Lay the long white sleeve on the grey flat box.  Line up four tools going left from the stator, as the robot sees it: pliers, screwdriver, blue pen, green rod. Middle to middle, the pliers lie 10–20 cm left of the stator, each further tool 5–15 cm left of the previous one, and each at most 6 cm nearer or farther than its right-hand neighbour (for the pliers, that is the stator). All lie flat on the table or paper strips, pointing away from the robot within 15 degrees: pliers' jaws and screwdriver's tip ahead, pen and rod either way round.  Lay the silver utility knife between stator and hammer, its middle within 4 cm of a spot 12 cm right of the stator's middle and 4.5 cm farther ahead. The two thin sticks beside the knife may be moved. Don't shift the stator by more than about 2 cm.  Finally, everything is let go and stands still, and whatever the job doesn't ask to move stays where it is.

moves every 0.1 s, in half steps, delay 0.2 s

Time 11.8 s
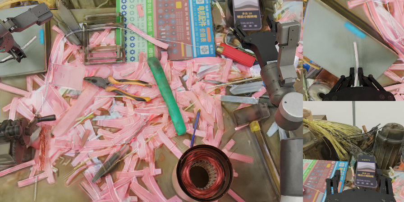C575 R559710359484526595599501517072e575705217 L404746353492597524560524424008e406658261

L500518502
L502514502
L502508500500498500514
L502504500500498500514
L502502498500500498511
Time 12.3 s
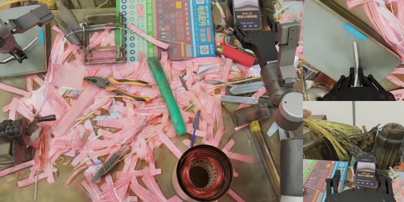C575 R559710359484526595599501517072e575705217 L404749354492597524560524424008e408660262

hold
hold
hold
hold
hold
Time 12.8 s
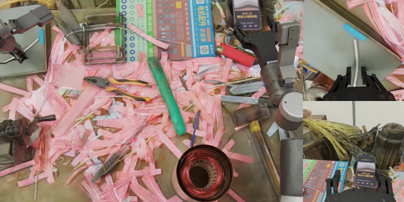C575 R559710359484526595599501517072e575705217 L404750354492597525560524424020e408660261

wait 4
L505474495500498500500
L510446491
L535446487500490498507
L558462483501480496507
L568478479499480494505
L567492477499480494508
L568498479499480496507
